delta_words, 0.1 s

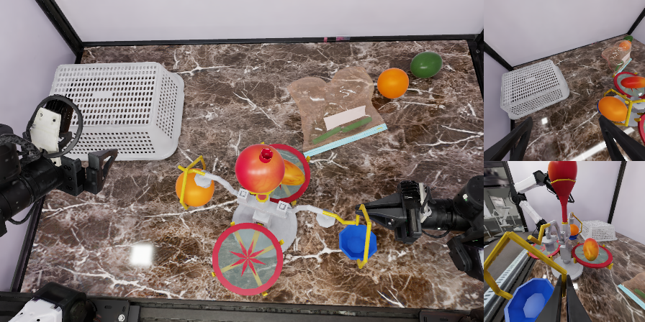R 174 681 199, -100 3 9, 9 6 99, 6. L -306 559 288, 31 59 74, 92 0 -39, 93. Camera 850, -7 91 41, 100 7 0

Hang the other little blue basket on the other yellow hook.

R left 3 up 11 away 4 tipaway 3 tipleft 1 close 6 L tipaway 0 open 1
